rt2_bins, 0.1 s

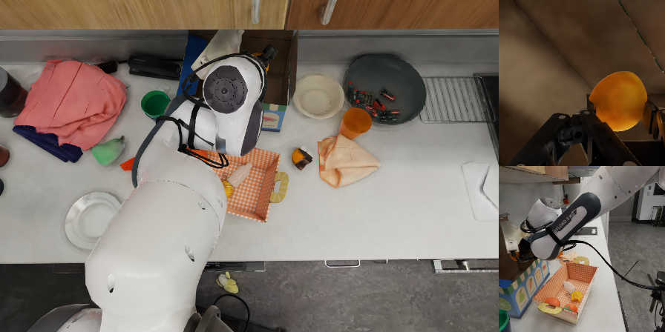R 877 109 163, 69 2 -72, 63 -50 59, 46. Camera 416 -4 795, 29 9 -95, 30 -96 1

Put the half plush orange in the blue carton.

0 127 125 120 123 138 126 240
